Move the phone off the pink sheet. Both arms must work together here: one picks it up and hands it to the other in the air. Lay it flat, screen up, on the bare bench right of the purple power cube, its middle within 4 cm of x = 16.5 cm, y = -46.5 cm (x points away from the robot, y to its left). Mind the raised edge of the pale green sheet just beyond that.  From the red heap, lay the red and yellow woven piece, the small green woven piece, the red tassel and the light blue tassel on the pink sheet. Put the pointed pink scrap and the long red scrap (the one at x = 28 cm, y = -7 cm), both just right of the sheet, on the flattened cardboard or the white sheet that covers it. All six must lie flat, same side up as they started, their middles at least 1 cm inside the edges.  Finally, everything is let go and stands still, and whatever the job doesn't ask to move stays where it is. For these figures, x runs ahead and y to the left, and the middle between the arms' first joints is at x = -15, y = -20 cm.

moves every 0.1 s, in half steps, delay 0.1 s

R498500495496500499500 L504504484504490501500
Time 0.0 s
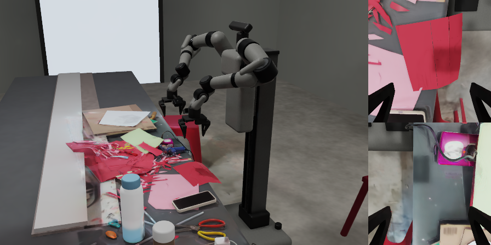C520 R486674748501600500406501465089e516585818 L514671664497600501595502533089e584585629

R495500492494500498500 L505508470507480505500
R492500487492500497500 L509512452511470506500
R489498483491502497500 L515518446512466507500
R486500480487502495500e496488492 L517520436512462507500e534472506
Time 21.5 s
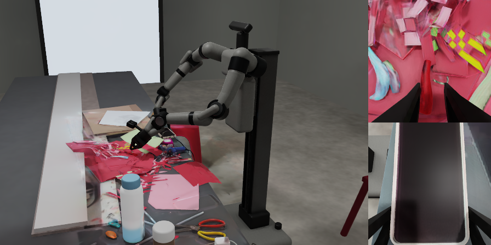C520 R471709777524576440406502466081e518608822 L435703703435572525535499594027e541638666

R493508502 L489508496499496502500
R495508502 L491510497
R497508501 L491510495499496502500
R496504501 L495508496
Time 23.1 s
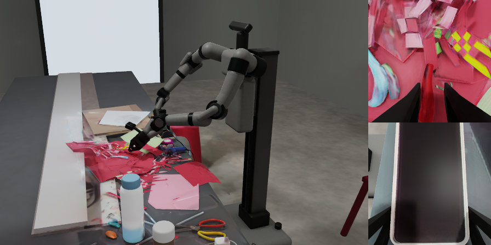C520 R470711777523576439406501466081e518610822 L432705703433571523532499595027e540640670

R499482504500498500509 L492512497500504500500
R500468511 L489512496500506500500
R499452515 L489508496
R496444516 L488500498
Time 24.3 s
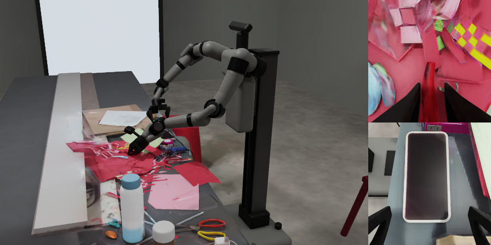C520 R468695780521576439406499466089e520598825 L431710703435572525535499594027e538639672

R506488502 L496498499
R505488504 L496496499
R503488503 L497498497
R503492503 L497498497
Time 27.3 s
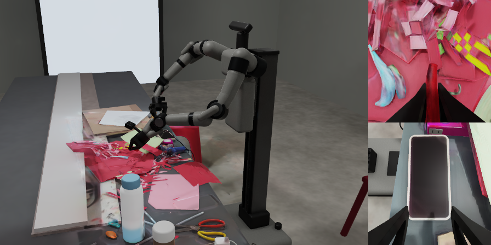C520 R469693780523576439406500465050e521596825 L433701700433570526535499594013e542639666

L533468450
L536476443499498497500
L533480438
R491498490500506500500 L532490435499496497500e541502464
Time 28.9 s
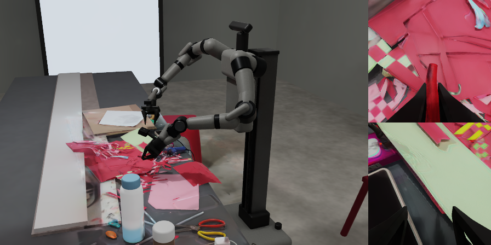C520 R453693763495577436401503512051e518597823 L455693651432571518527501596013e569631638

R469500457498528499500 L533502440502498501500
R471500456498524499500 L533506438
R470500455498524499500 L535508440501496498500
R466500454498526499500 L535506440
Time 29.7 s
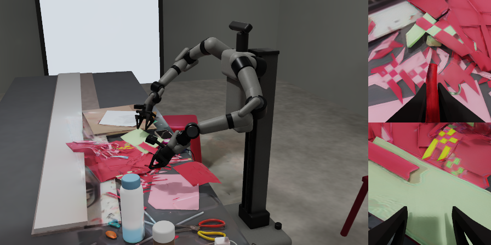C520 R442694748475578442412507546051e512605817 L466692626431571516524501597013e578624632

R463500457497526501500 L534510436
R462504463498528499500 L536512436503496499500
R466502464498526499500 L533512438
R465506455498530499500 L528524442501496498500
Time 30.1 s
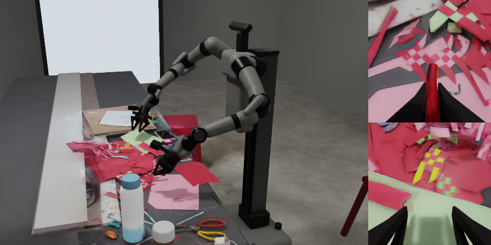C520 R435694740465577446422507562051e509611811 L471693613430570515522501598013e581622631

R460514453499534497500 L522538444501496498500
R471510462498524499500 L519536460
R478522462496522499500 L505536485
R474534471499526497500 L497534490504500501500
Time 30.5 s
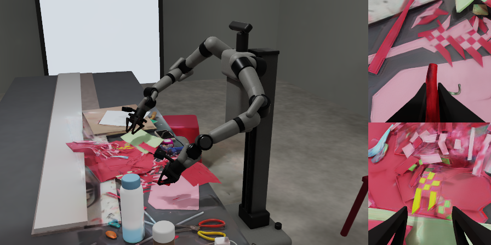C520 R429693731456576452433507574051e505617804 L476698602431571512518501598013e581623631

R474540473499526496500 L499536485
R493526472497514497500 L498522493
R494524483499510497500 L496516499
R490526492499510497500 L494512500500500500500
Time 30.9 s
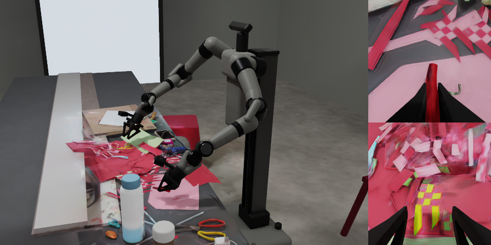C520 R424698726450576458444509583051e504624795 L476704600431571513518499598013e577627633

R486528497500512500500 L495514496
R495524492500510500500 L494510498
R495520492500508500500 L496508499
R494516498500506500500 L496506499
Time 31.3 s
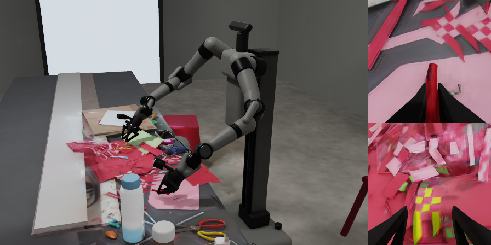C520 R422701724448576461449509586051e503627792 L475707600431571513518500598013e575629634

R494514500500506500500 L496504499
R494516500500506500500 L496504499
R494518500500506500500 L497504497502498501500
R496516499500506500500 L498504499
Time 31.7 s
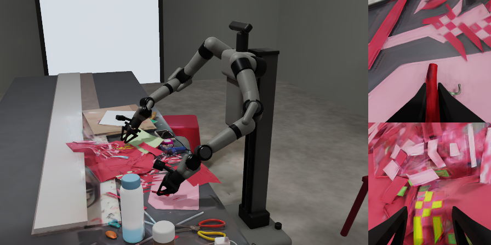C520 R421703723447576462452510587051e503628789 L475708599431571512517500598013e574629635

R497512501
R499510504
R500508506
R500508506
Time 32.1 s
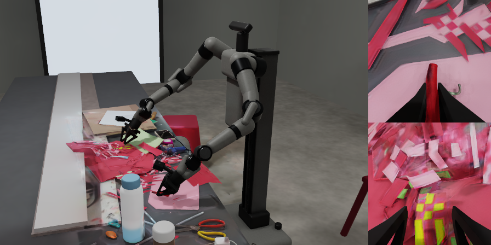C520 R420704723447576463453510588051e503629788 L475709599431571512517499599013e574630635

R500508506
R500508506
R501508504
R499504502
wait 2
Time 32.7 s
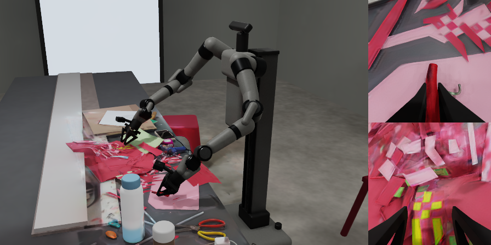C520 R420705723447576464454509588051e503629788 L475709599431571513517499599013e574630635

hold
hold
R500504500 L500500500500500500515
R498506499 L500500500500500500515
R499508497 L505480498500500500510
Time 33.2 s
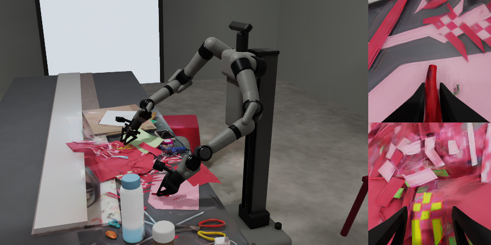C520 R420705723446576464454509588051e503629787 L475709599431571513517499599021e575629635

R500510494 L512458496
R500510494 L529442491
R500510494 L545444482495500496500
R500508494 L549462482496500494500
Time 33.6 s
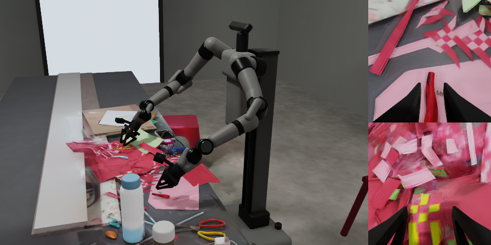C520 R419706723446576465455508589051e503630786 L476698599429569514518499598026e579624632

R500508494 L556472480498500493500
R501508492 L565478479499498491500
R503508492 L565480479498498493500
R502508494 L566480477498500493500
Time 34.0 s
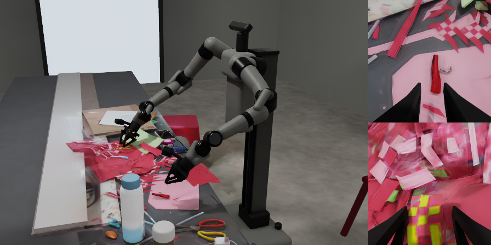C520 R419708723446576465455508589051e503631785 L486691594432572513517499598026e587615628

R501508496 L563484480498500493500
R501508496 L557488483498500493500
R502506494 L542492490
R502504494 L534496493
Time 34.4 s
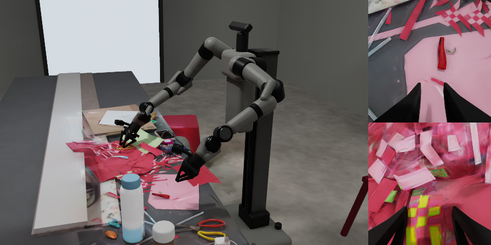C520 R419709723446576465455508589051e503631784 L496686589434574511517501599026e593605626

R502504494 L530498498501502496500
R503504497 L527500501
R504504495 L523500502501502496500
R503504497 L519502505
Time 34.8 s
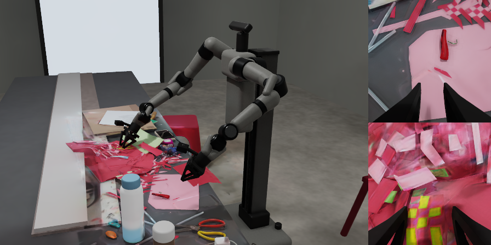C520 R419710723446576465455508589051e503631783 L501684587435575510517501599026e595600625

R501502496 L516502504
R501502496 L513504505501500496500
R501502496 L515504505
R501502496 L513502505
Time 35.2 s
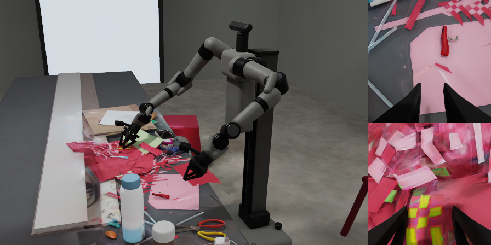C520 R419710723446576465454509589051e503631783 L503683586435576510517501599026e595598625

L515502501
L509504505
L508508507
L503508510
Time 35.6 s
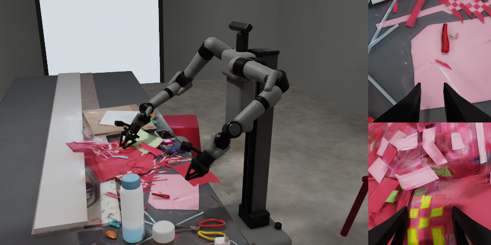C520 R419710722446576464454509588051e503631783 L505682585436576510517501599026e596596626

L503508510
L503508510
L504508508
L504506506
L502504505
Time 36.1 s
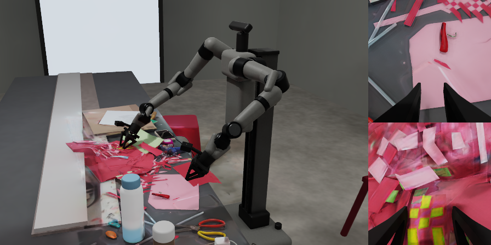C520 R419710722446576464454509588051e503631783 L505683586436576511517500599026e596596626

L499500502
hold
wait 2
R501504498500498500495
R501506498500498500495
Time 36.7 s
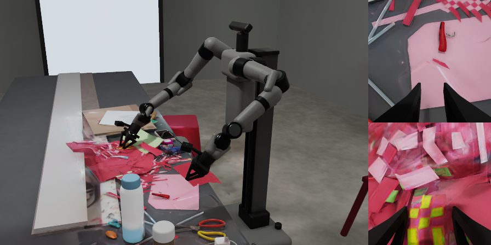C520 R419710722446576464454509588051e503631783 L505683587436576511517500599026e596596626

R501504498500500500495
R502502501500500500495
R502502501500500500495
R502502501501500498495
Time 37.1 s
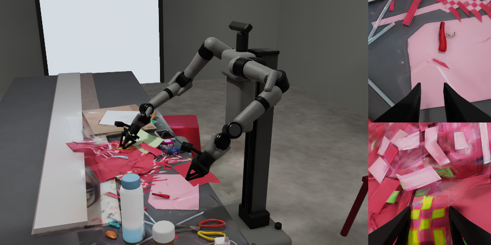C520 R419711722446576463453509588043e503632783 L505683587436576511517500599026e596596626

R502502501501500498495
R502502501500500500495
R502502501500500500495
R502502501500500500495
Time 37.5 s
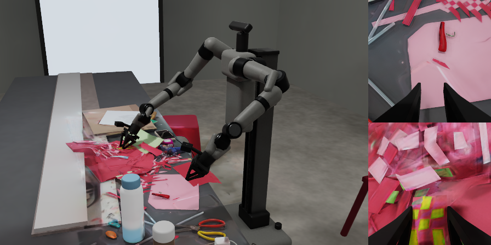C520 R419711722446576463453509588039e503632783 L505683587436576511517500599026e596596626

R511478498501498498495
R518454496500494500508
R527418491501492503500
R538404488504490501500
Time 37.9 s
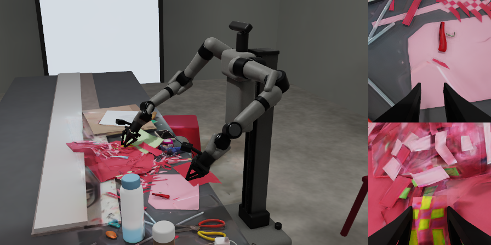C520 R422706720448576461452511587039e503630786 L505683587436576511517500599026e596596626

R536414471501488503500
R531436460501488504500
R534458459503490503500
R521458461504494506500e468376448
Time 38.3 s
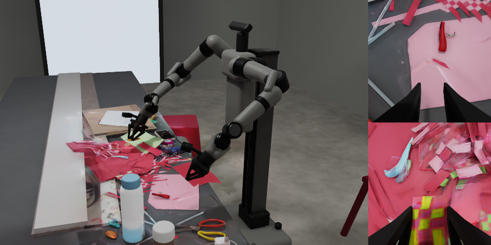C520 R435696713455578456443513581039e501618791 L505683587436576511517500599026e596596626

R497444444500496513500
R513454424497490509500
R519480447499492504500
R524494458499494502500e495476462
